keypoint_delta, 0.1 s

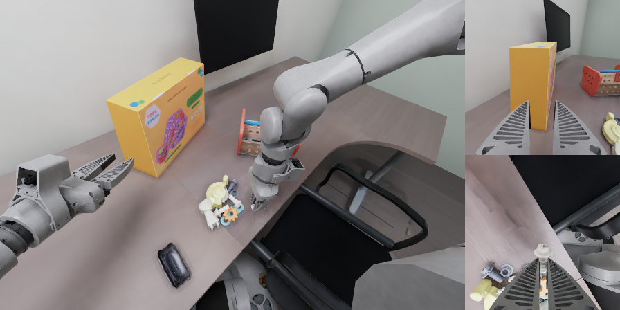R 127 560 292, 0 100 -1, 24 -1 -97, 12. L -265 409 326, 18 35 92, 98 0 -19, 46. Base. Head -12 48. Camera 625, 7 74 67, 100 -9 0

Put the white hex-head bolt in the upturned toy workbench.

R509471512502500497492501508 L500500500505500500496500501 B500500500 E500499
